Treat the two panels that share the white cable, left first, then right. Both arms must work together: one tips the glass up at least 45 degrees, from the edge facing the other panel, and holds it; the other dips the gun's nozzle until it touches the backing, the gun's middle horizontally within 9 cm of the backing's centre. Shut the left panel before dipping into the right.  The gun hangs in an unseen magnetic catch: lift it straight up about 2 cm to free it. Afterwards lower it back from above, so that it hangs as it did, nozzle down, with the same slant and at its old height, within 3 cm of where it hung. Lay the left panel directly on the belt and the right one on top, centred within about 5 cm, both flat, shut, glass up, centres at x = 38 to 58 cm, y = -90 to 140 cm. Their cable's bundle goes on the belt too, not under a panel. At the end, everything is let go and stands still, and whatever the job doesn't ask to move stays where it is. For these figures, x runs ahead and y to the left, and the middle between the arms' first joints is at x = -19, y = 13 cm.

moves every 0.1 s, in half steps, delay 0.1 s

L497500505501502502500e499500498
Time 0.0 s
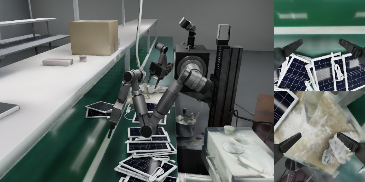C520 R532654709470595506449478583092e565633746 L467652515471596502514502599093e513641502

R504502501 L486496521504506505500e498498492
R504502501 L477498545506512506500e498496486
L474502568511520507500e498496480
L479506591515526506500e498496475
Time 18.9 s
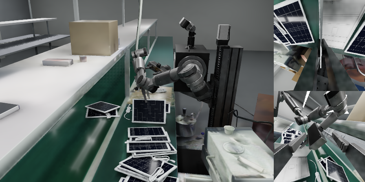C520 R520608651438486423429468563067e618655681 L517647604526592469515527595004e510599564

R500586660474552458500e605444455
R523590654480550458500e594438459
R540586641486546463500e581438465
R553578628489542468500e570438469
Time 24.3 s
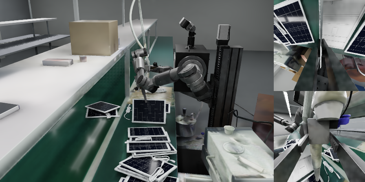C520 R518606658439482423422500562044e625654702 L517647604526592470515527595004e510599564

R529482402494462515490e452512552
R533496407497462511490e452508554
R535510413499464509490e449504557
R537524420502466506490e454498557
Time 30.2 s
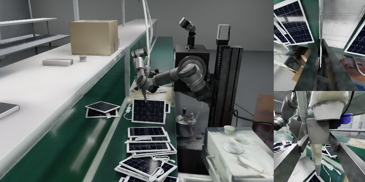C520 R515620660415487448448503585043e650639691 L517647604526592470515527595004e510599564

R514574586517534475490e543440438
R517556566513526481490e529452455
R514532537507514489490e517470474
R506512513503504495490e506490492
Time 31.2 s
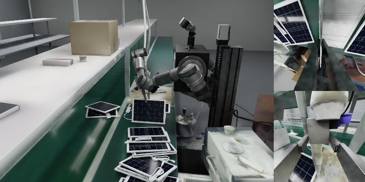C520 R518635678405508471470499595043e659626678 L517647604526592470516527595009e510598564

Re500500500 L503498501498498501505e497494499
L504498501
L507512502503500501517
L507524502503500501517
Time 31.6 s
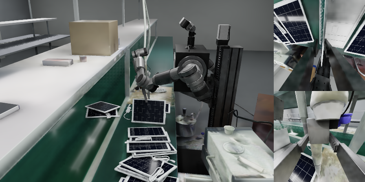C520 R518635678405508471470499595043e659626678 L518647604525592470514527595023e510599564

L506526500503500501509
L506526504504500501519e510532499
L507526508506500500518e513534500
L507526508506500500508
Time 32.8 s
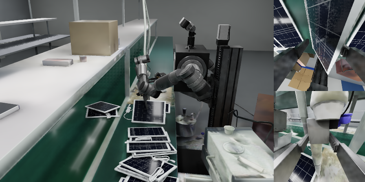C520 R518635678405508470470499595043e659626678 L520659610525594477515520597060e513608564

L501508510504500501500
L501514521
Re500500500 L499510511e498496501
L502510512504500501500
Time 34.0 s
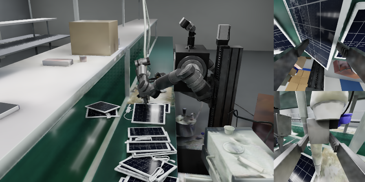C520 R518635678405508470470499595043e659626678 L521666618525596485515512598060e513606564

L499520521504500501500
Re500500500 L500510513e496494499
L501510510504500499500
L498518513506500500500
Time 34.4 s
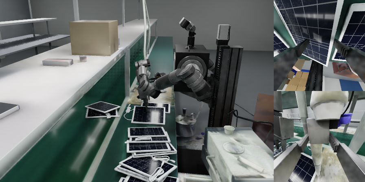C520 R518635678405508470470499595043e659626678 L521669621524596487515509598060e513607564

L496522514508500499500
L496524512508500499500
L498526513508500499500e520540498
L499516509e527538504
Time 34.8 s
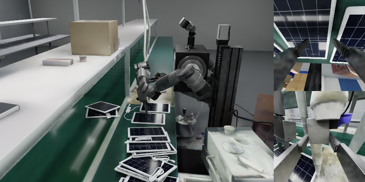C520 R518635678405508470470499595043e659626678 L519674624524597493514503599060e513611562

L498516507512500498500
L499524511520502498500
L497522505516500497500
L506500511522498497500e516552472
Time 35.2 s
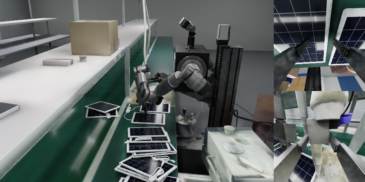C520 R518635678405508470470499595043e659626678 L519678626526597503515493599060e516620558

L511482522531498498500e523564467
L516480524533500498480
L518480523535500497480
L516480522533498498489
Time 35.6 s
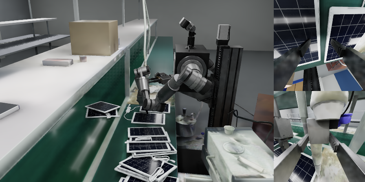C520 R518635678405508470470499595043e659626678 L522673632527592528514468594043e519631551

L516480522533498498500e537552471
L516478524533500498500e547552476
L519478525535500497500
L513488515520500498500
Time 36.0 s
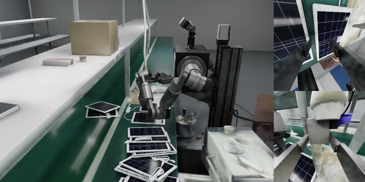C520 R518635678405508470470499595043e659626678 L525668637528581551513444582041e525640545

L504500501
hold
hold
hold
L503498501
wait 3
R503514497e501496491
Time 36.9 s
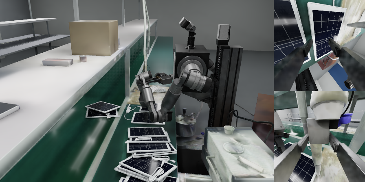C520 R518635678405508470470499595043e659626677 L525668637528580552512443581041e527643543

R514538491e502490474
R516542491e501488470
R507520496e499496485
hold
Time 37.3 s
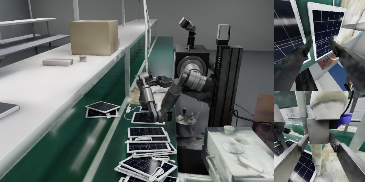C520 R520642677405508471470498595043e659625674 L525668637528580552512443581041e527643543

hold
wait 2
L499516504e504504499
L496546514e509510495
L496552514e510510492
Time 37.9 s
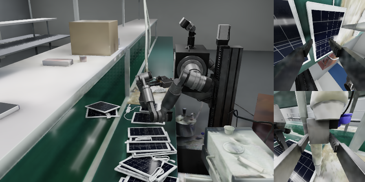C520 R520641677405508471470498595043e659625673 L524672639528580553512442581041e527643543

L497526505e505504496
L498506501
hold
hold
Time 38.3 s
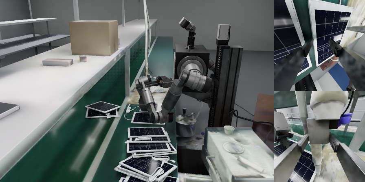C520 R520641677405508471470498595043e659625673 L524676640528580553512443581041e529644542

hold
L500502500
R501500497 L500504500
L500504500
R499500498 L500504500e523506513
L500506500e528508516
R499500496 L502504499499498498500
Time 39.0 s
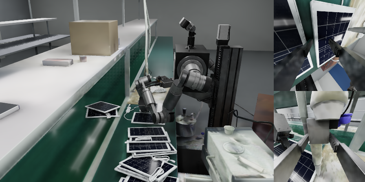C520 R520641676405508470470498595043e659624673 L524677639528580553512443581041e530645543

R501500497
R501500497
R499500496
R498500494 Le516502510
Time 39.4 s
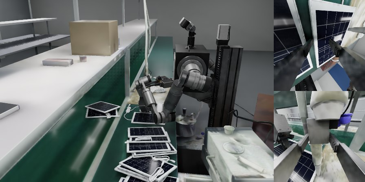C520 R520641676405508470470498595043e659624673 L524677639528580552512443581041e532645544

R500500494 Le516502511
R500500494
R501500496
R501500496
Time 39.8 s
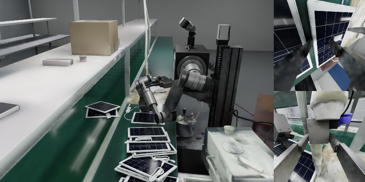C520 R520641675405508471470497595043e659624672 L524677639528580552511443581041e534646545

R500500494
R500500494
R500500500500500500490
R500500500
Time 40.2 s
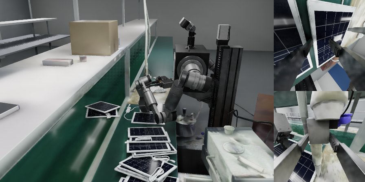C520 R520641674405508471471496595043e659624671 L524677639528580552511443581041e534646545

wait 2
L501498502
hold
L499496504
L500492506
L502486506506500500500
L499480504513500500500
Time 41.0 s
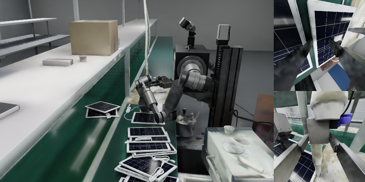C520 R520641674405508471471496595043e659624671 L524676639528580553511443581041e534646545

L500474506518500498500
L502468506522500497500
L503462516514500498500
L504456524
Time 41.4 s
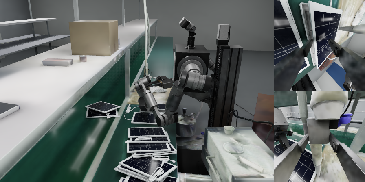C520 R520641674405508471470497595043e659624671 L524670641529572562510433573041e535647544

L503452522496500501500
L502454518492500501500
L501456523504502499460
L502458527516502499460
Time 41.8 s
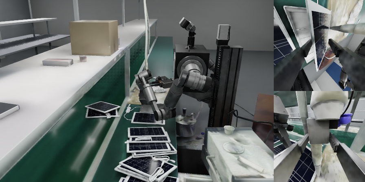C520 R520641674405508471470498595043e659624671 L525659647530572562510433573030e533642550

L504468524506500500470
L506474523494500500483
L502474525486500502500e463452533
L499478521478500505500e455440536
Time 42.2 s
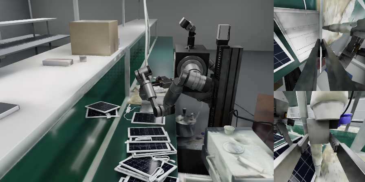C520 R520641674405508470470498595043e659624671 L525654651530572562510433573004e532639554

L496486512487500504500
L499494503
hold
hold
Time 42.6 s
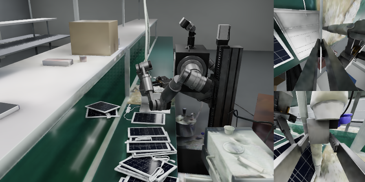C520 R520641674405508471470497595043e659624671 L525652653528578556511439579004e527632557

hold
hold
R501478502
R500456506
R501426504500484500490
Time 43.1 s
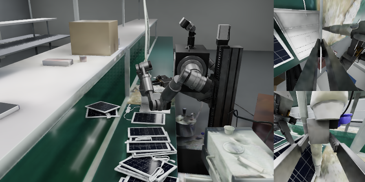C520 R520637675405508471471498596043e659625679 L525652653528578556511439579004e526632557

R502402499502468499490
R510412480503462503490
R517426461501462504490
R519430456499462503490
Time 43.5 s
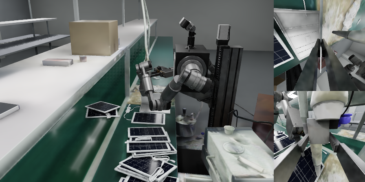C520 R522618670416507446446500584043e655629707 L525652653528578556511439579004e526632557

R520428458499462503490
R518428458499464503490
R518428458499464504490
R510458478499480503490
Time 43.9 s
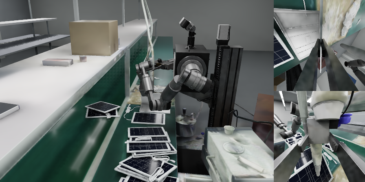C520 R527602660434504425425500566043e641632732 L525652653528578556511439579004e526632557

R501490496
hold
R499498503
R497498503
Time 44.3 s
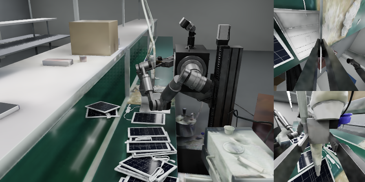C520 R527601659436504423423500564043e635632738 L525652653528578556511439579004e526632557

hold
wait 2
R501500497500496500490e492504502
R506500485498490501490e477516501
R513500470494480500490e461530498
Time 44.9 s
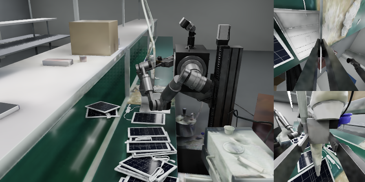C520 R527601658438504421421500562043e632634739 L525652653528578556511439579004e526632557

R520500458491472499490e442538498
R526498450492464501490e428542498
R535498446492458502490e415542498
R541498446493454504490e408538496
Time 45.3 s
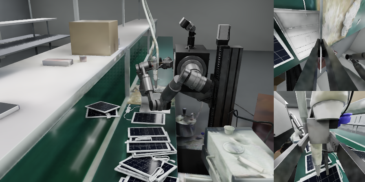C520 R532601649457499410410504543043e620640738 L525652653528578556511439579004e526632557

R543498452497456505490e407528499
R544500462500458506490e410520500
R539502472502462506490e422512500
R530502482501472504490e437504502
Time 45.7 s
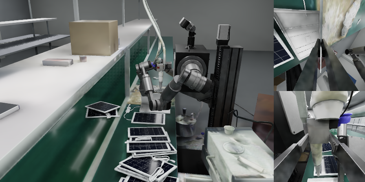C520 R542602639492497400400501508043e601646738 L525652653528578556511439579004e526632557

R516500491501484504490e465502501
R506500498501494502490e484500501
hold
hold
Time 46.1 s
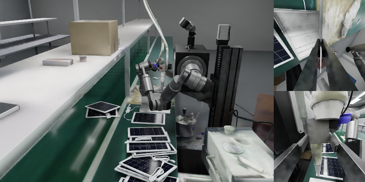C520 R545601638499497400400500501043e595647738 L525652653528578556511439579004e526632557

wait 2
R498512501e506502498
R492542502e524506490
R491574503e544510481
R499592503e558510477
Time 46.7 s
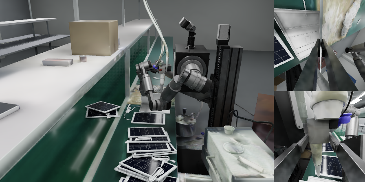C520 R543608638499497400400498501043e598647737 L525652653528578556511439579004e526632557

R509588501e556506477
R513558500e537502486
R508522499e513500496
hold
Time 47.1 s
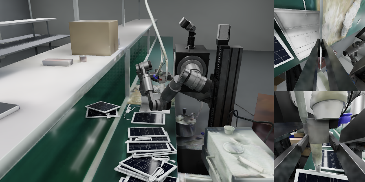C520 R545623639499497400400500501043e608649733 L525652653528578556511439579004e527632557

hold
hold
hold
R496522501e503502495
R493574504e516506484
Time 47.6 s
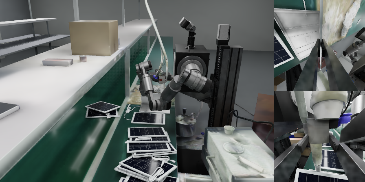C520 R544624639500497400400499500043e610649732 L525652653528578556511439579004e527632557

R499612504e528508476
R509592501e525506479
R508538499e510502491
R502508499
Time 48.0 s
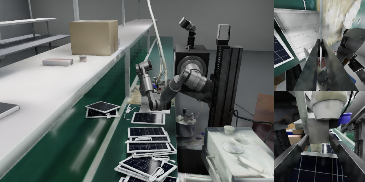C520 R544640640499496400400499501043e613650729 L525652653528578556510439579004e527632557

R500504500
R502504499
R502504499
R502504499
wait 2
R499474498
R501448496
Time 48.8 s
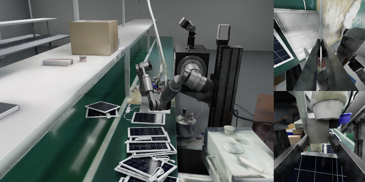C520 R544639639499497400400500501043e612650730 L525652653528578556511439579004e527632557

R501418496
R498396494
R500392494
R500392494
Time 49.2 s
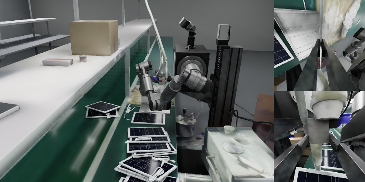C520 R545619638499498400400500501043e606649734 L525652653528578556511439579004e527632557

R498408501
R500426506
R487438525501516497490
R473444545504532494490
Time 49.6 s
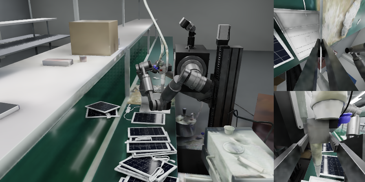C520 R544603639497498400400500503043e599646738 L525652653528578556511439579004e527632557

R471448552504536494490
R471450552504536492490
R484472528503520495490
R497496505
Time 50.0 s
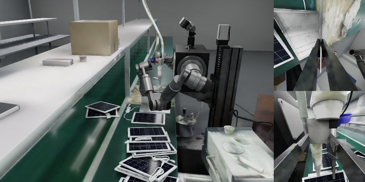C520 R538593649472502404404504528043e607637748 L525652653528578556511439579004e527632557

hold
hold
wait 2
R496498501498502501490e500506494
R488496502497506505490e505520477
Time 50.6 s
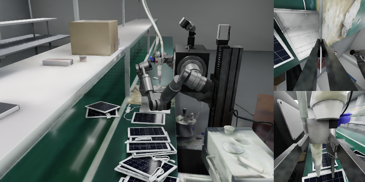C520 R538593649472501404404504528043e608638746 L525652653528578556511439579004e527632557

R477496506496514512490e510538455
R462498512494524515490e521552428
R449502523494534513490e529556408
R436508542492542509490e537554389
